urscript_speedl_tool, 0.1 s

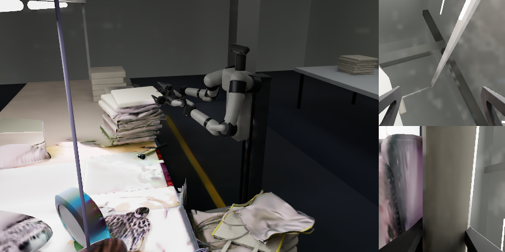R -238 614 2332, -82 0 -57, 0 -100 1, 32. L -199 481 1953, -80 -45 39, 44 -89 -11, 89. Camera 942, 0 34 94, 100 0 0

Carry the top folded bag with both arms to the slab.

speedl(in_tool([0.000, 0.000, 0.000, 0.00, 0.00, 0.00]), a=5) # right
rq_move(180) # right
speedl(in_tool([-0.209, -0.113, -0.074, 0.50, -0.29, -0.33]), a=5) # left
rq_move(0) # left
